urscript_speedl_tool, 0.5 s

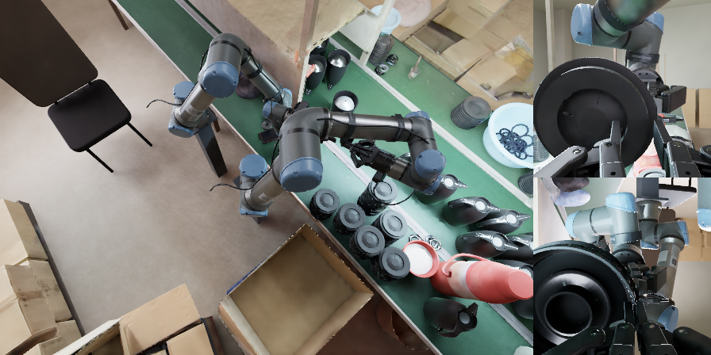R 300 903 465, -79 21 58, -59 0 -80, 4. L 263 914 509, 82 -21 -53, -54 -1 -84, 30. Camera 1361, 0 94 35, 100 0 0

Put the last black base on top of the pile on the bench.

speedl(in_tool([0.000, 0.000, 0.000, 0.00, 0.00, 0.00]), a=5) # right
rq_move(255) # right
speedl(in_tool([0.000, -0.001, 0.010, 0.00, 0.00, 0.00]), a=5) # left
rq_move(166) # left
